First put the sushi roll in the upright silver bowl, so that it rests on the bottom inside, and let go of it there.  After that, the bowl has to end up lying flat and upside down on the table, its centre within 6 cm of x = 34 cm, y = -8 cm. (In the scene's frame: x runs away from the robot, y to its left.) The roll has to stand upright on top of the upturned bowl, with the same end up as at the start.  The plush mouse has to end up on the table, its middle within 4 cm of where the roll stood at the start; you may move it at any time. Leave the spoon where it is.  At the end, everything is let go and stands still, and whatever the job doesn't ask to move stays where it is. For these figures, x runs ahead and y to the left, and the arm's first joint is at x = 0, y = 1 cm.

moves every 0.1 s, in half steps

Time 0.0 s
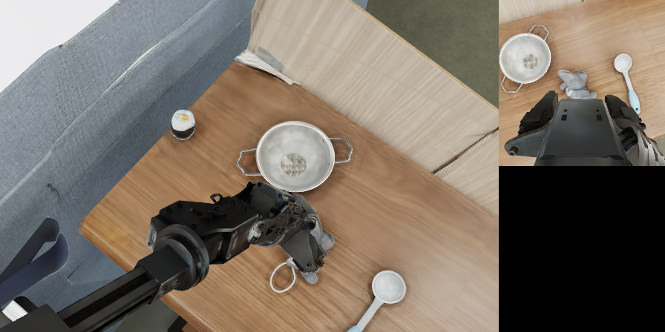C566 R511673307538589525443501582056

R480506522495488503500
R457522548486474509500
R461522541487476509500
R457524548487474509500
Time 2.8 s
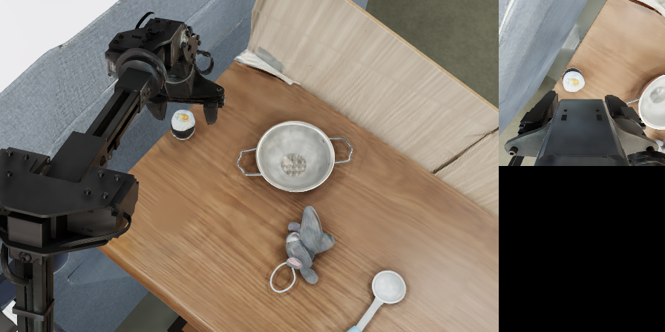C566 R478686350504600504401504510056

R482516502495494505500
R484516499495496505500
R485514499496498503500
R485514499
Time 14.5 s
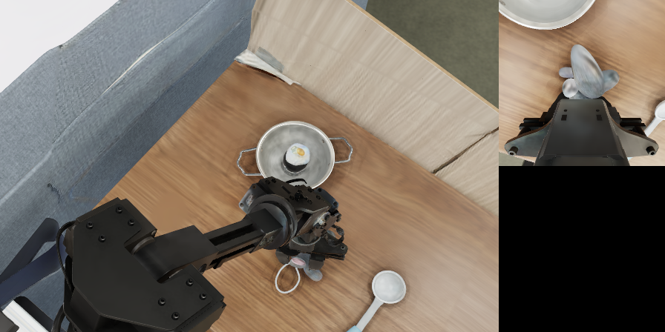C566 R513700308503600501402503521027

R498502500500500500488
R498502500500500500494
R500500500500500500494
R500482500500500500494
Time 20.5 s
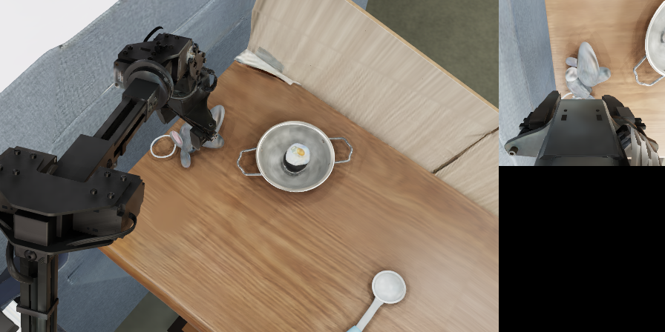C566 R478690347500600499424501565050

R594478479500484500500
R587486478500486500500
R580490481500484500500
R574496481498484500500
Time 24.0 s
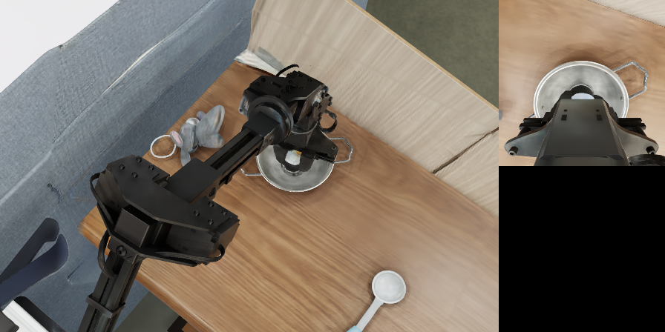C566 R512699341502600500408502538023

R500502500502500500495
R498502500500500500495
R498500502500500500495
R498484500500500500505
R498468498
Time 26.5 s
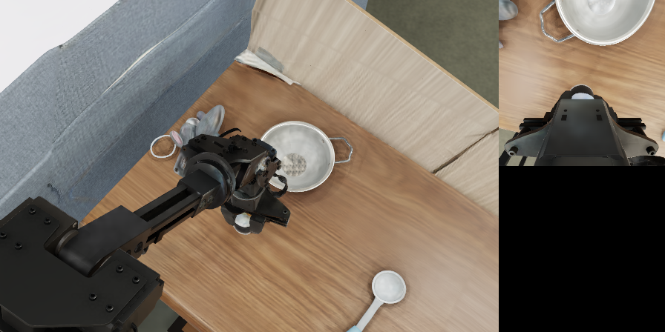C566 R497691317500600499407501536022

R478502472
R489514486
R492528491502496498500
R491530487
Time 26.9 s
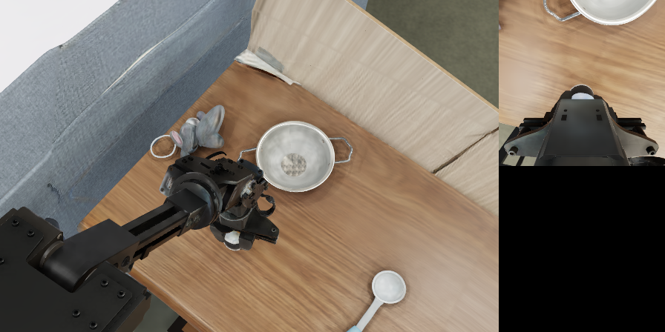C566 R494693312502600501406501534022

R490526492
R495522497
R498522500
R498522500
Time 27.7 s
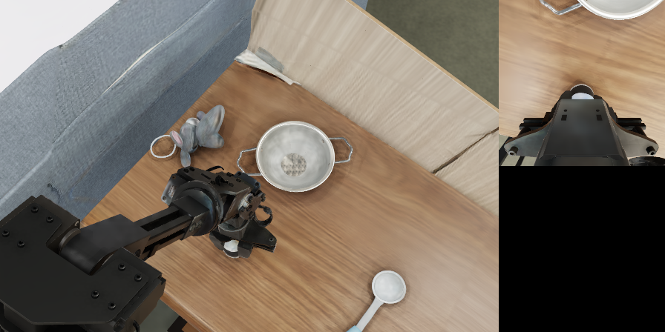C566 R493698312502600502406501534022

R498510500498498500532
R498506500500498500522
R498506500500498500505
R498506502
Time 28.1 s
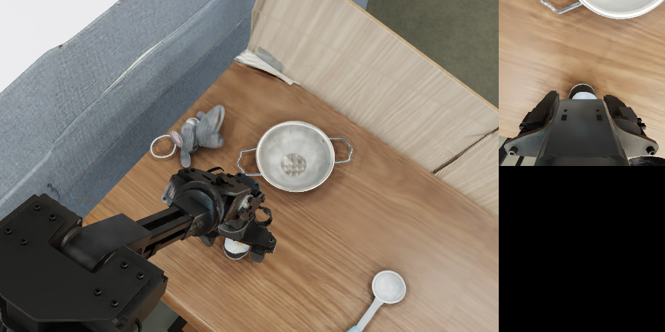C566 R493699312502600502406501534054

R498504500
R498504500
hold
hold
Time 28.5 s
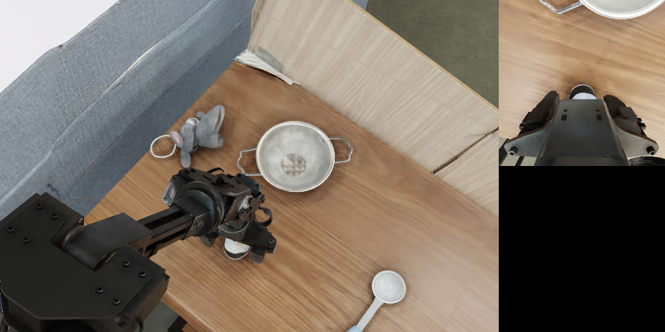C566 R493699312502600502406501534054

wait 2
R498476502502506498500
R500450502505510495500
R502450510511518485500
R504458518518524478500
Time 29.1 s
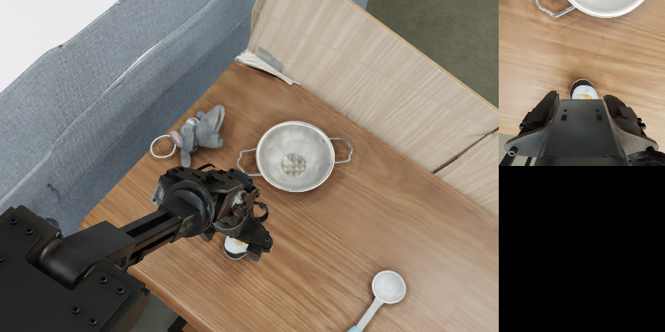C566 R493695312507600505410505543054

R501472522518526478500
R499474527518526478500
R498480531518526478500
R499482533518524478500
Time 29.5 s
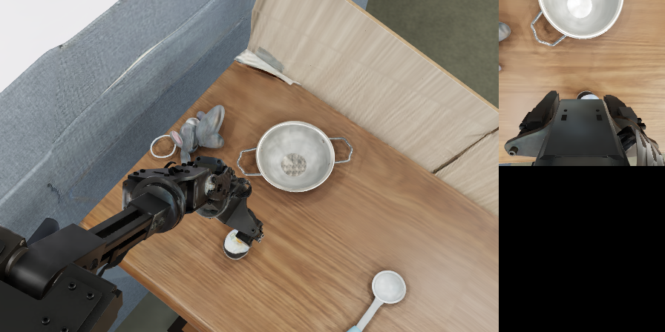C566 R493691317525596513422512562054

R499486533518524480500
R499488533518526480500
R497490533516524478500
R497492535516524478500
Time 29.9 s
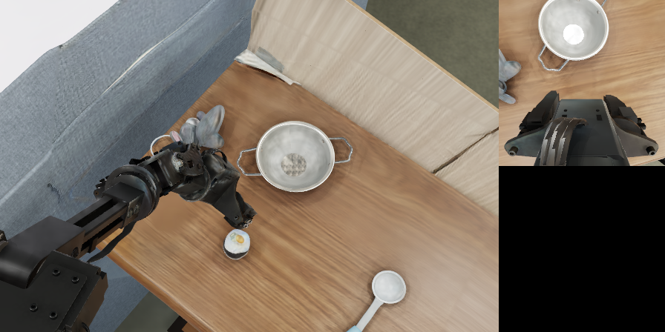C566 R493688322540590518436513575054

R497492533516526478500
R499494533516526478500
R499494535516524478500
R499496535516526478500
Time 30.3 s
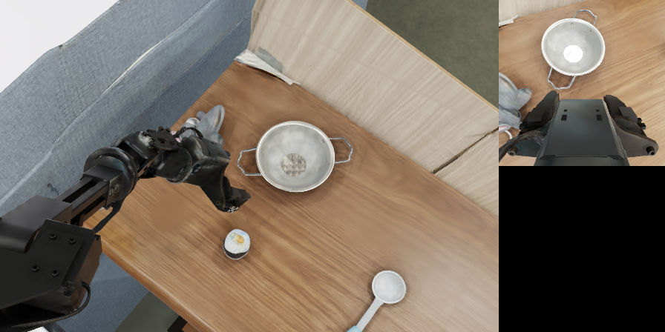C566 R493687329558580518456511589054

R499498535516526478500
R499498535516526478500
R499500523510514488500
R500500520510512488500
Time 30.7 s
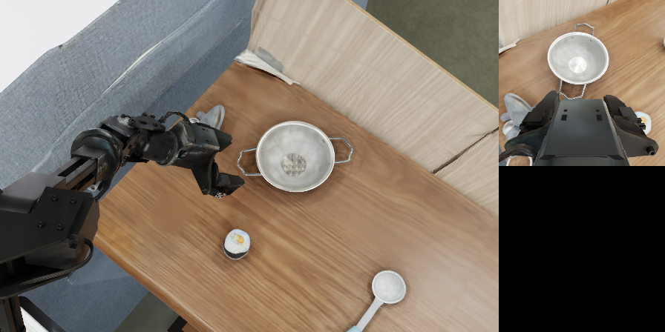C566 R493688333567572515470508595054

R504498520511518485500
R500502520509516486500
R499500515508510490500
R502504508509510492500
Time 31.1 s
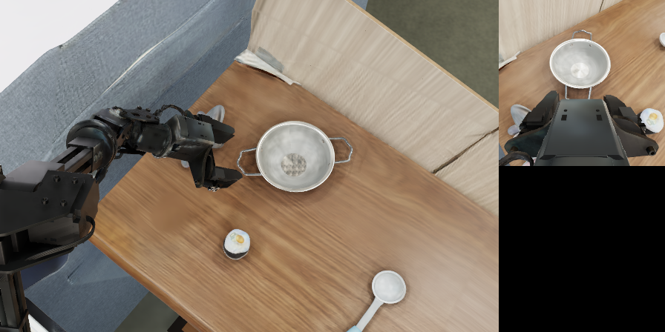C566 R493688336574566512481504598054

R503508505508514490500
R504510507510514488500
R501510506510514488500
R501504506506508491500
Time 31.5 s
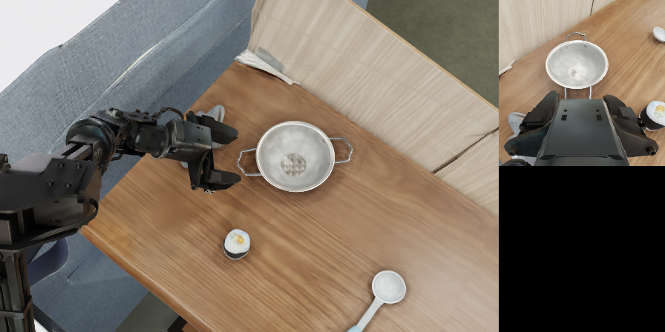C566 R493691337579561508490500600054

R501500506
R501496504
R503494504
R503494504
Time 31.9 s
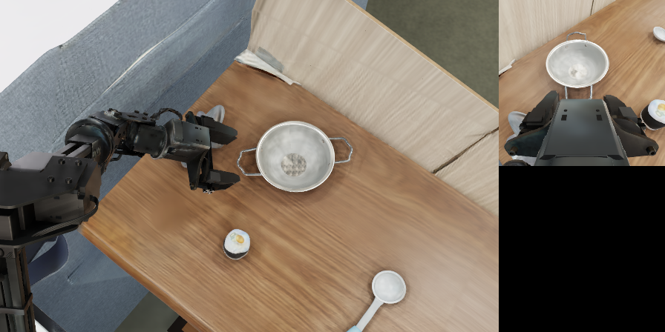C566 R493691337580560508491500600054

R503494504
R503496504
R500496502
hold
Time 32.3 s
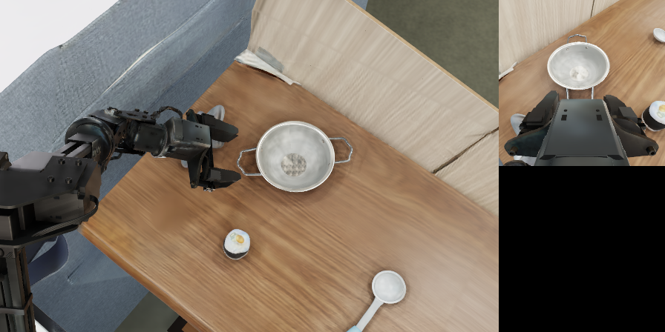C566 R493691337580559508491499600054

hold
R515512501
R527524501
R533530499
R526530499
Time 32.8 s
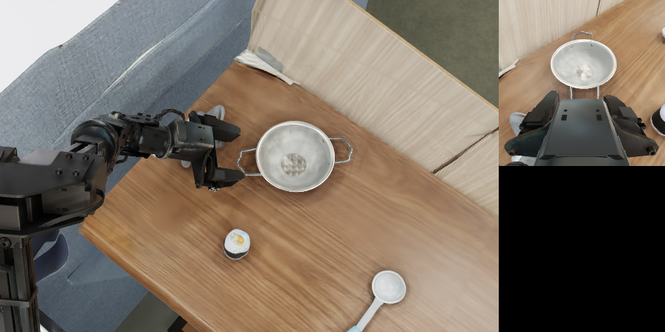C566 R495694339581558510488499599054

R530522496
R524518497
R514512497498502502494
R508506498498500502494
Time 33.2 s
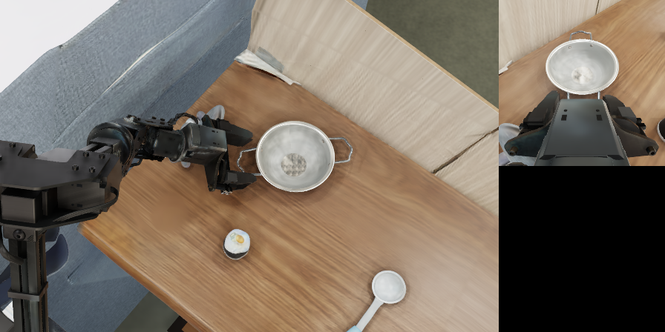C566 R498696339581558510489499599050

R505504497500500502488
R505502497500502502488
R505502497500502502488
R505504497500502502488
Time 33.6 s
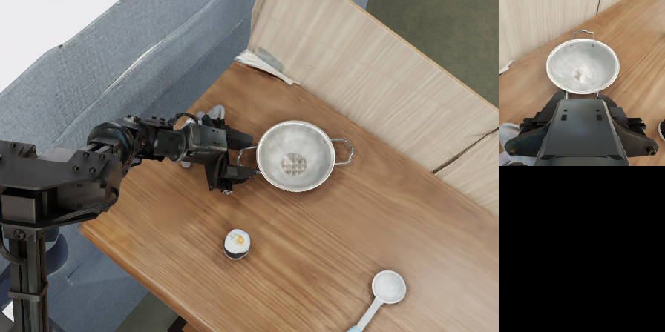C566 R498696339581558510488499599038

R505502497500502502488
R504502497500500502494
R502502498498500500494
R504470497500502500494
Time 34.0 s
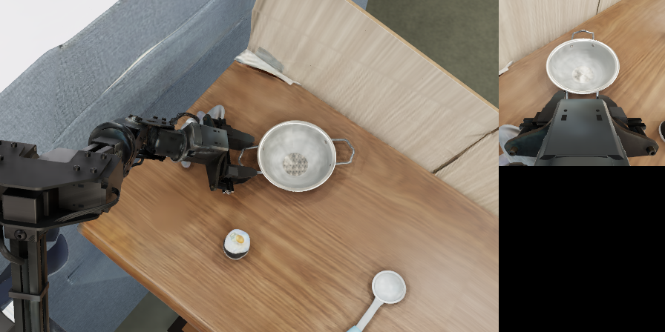C566 R498696339581558510488499599038

R502442498500500500504
R502452502
R499470504
R496490501
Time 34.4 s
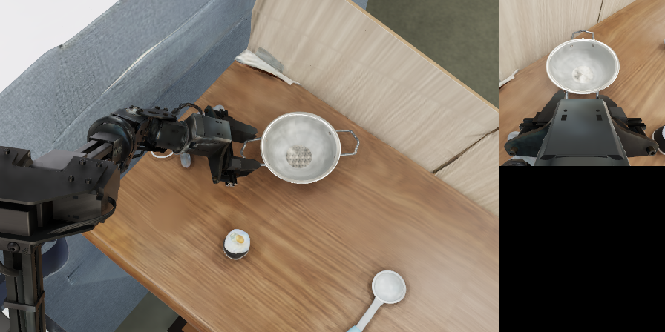C566 R499691340581558511487499599038

R496494501
R496494501
R496494501
R498494500
R498494500
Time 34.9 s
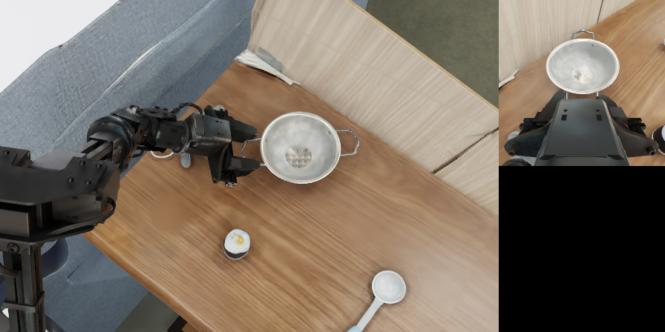C566 R499691339581558511487499599038

R498496500
hold
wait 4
R506494489487494509506
R513488475475486517500
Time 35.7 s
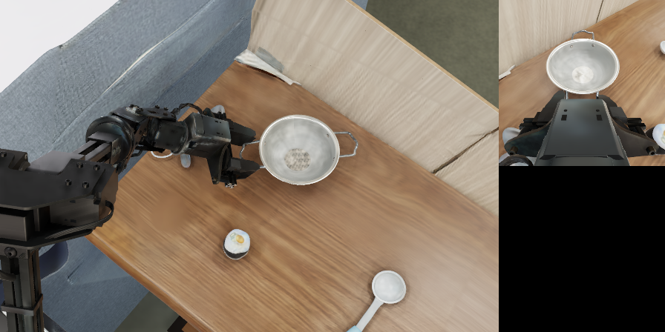C566 R499691338580560509485505599038

R519482472476484521500
R524480468476488521500
R522482469476488521500
R521482471477486519500
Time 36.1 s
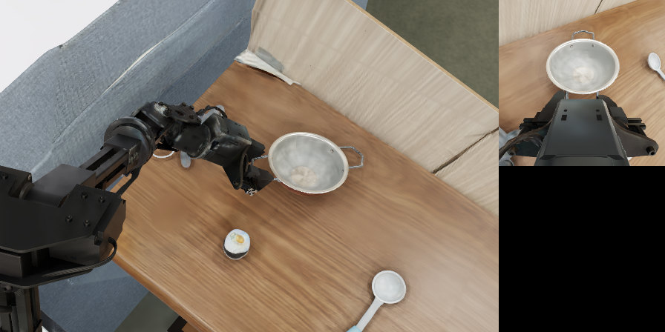C566 R502687331568573503470525592038

R519482472477486519500
R519482472476486521500
R519478474476486521500
R521476473475486519500
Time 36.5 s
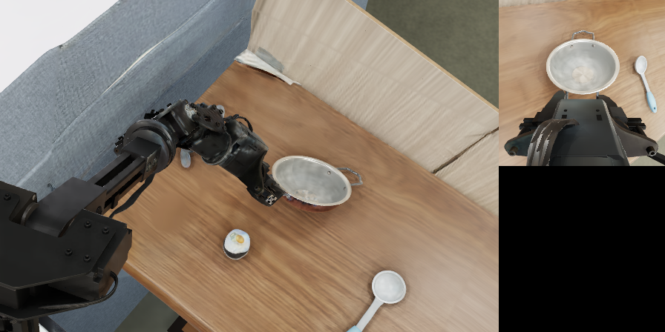C566 R504684324555583493453538580038

R521472475475488517500
R520468479477488517500
R520468479477486519500
R520470479477486519500
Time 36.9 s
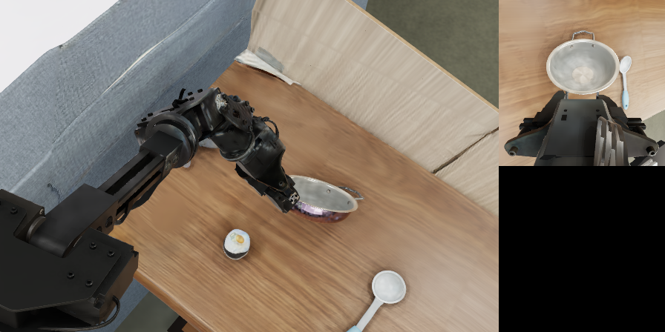C566 R507679319545587481439546564038

R520472478475488517500
R520474478475488517500
R516478480475486519500
R517480482475486519500
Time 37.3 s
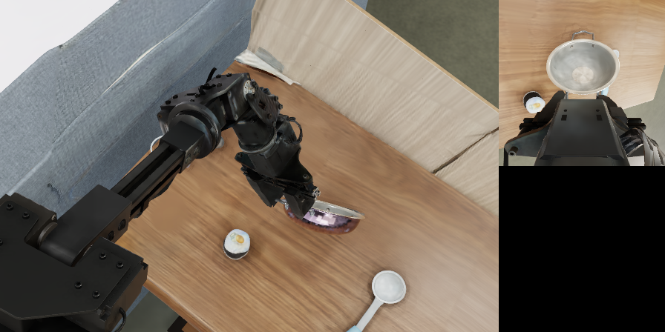C566 R510673315536588468426548547038

R517486482473486520500
R517488482475488517500
R517490482475488517500
R513496483471486520500
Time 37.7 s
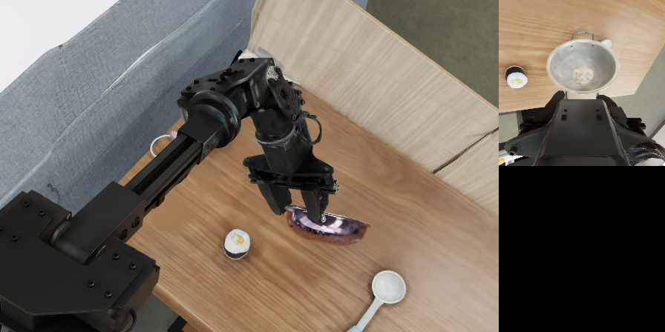C566 R512668311529585455415545529038

R513498483471486520500
R515502485471486520500
R515504485471484518500
R515506485471484518500
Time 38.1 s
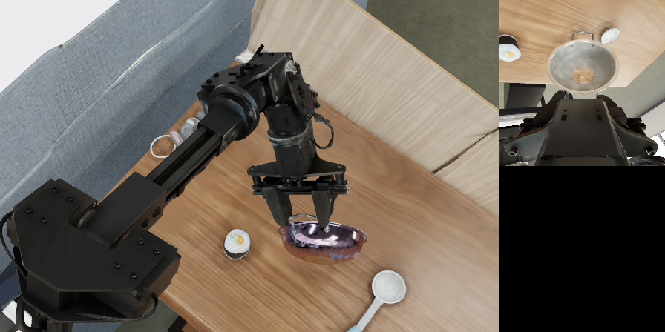C566 R513668308521579442407534511038

R513510485471484518500
R516512487471484518500
R516514487469484517500
R514516487469484517500
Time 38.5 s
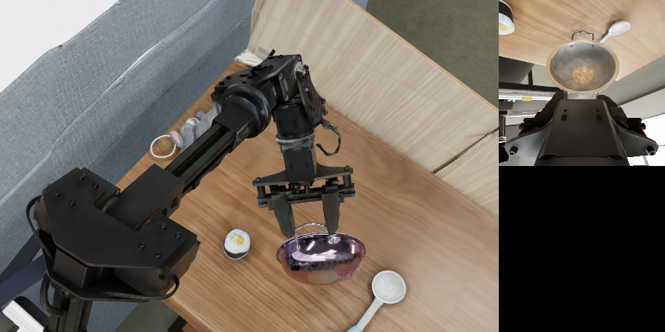C566 R514669305519570431403523496038

R512520489469484519500
R511522494469484519500
R509524502471484516500
R506526509473482516500
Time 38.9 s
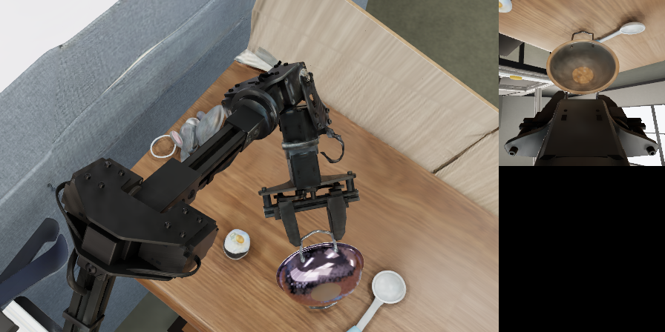C566 R516672304519556419402505481038

R500536529483488508500
R496544542494496501500
R493552546
R493552546
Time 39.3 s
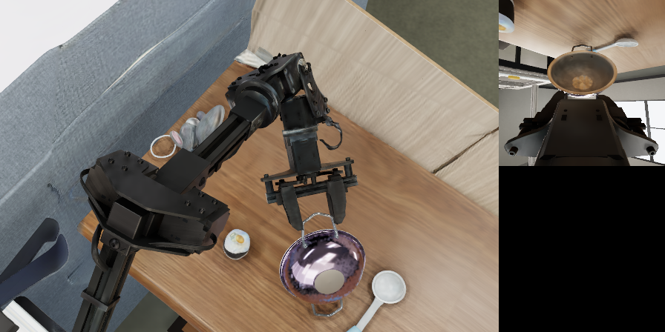C566 R516676310520551417402503478038

R494552540
R493554536
R492554532
R492556530
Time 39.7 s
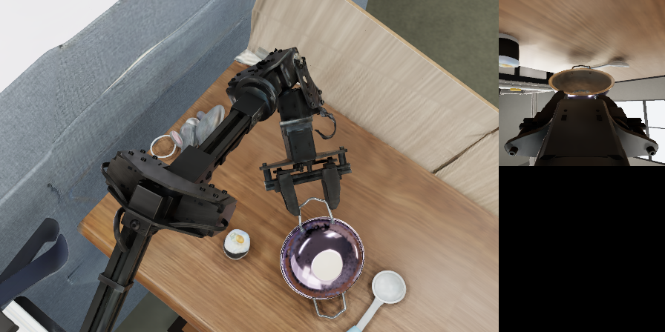C566 R516684317521551416403503478038

R491554526
R492550522
R493538516
R494534511
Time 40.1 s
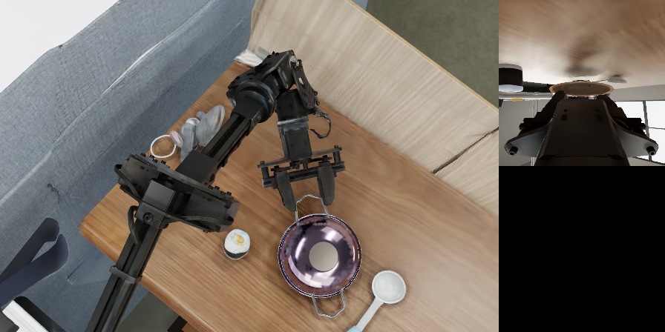C566 R516691321521551416403503478038

R494532509
R493532507
R495528507
R495520505
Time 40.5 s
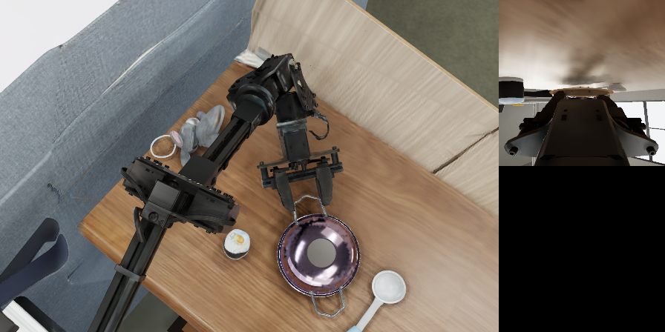C566 R516695322520551416402503478038

R495520505
R495522505
R495524505
R495522505
